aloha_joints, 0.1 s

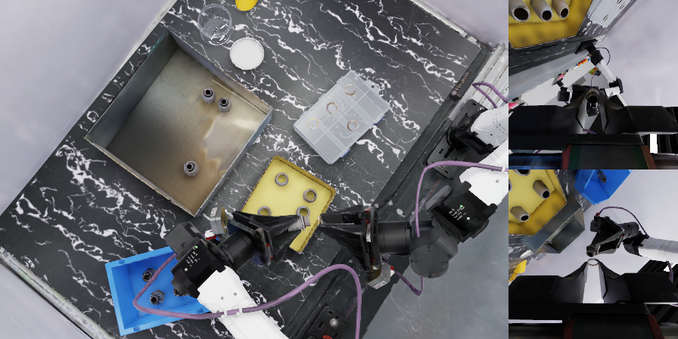R joints 86 84 54 -2 43 -110, 167 80 232, 72 57 -39, -21 72 66, 25. L joints -8 99 76 -81 59 -32, 221 119 216, -25 -84 -48, 62 -52 59, 27. Camera 274 166 1027, 8 -11 -99, -80 -59 0
[-0.137, 1.727, 1.329, -1.422, 1.033, -0.554, 0.29, 1.502, 1.473, 0.942, -0.029, 0.750, -1.925, 0.27]

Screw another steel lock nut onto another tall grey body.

[-0.136, 1.733, 1.329, -1.422, 1.029, -0.545, 0.00, 1.482, 1.466, 0.871, 0.073, 0.736, -2.019, 0.00]
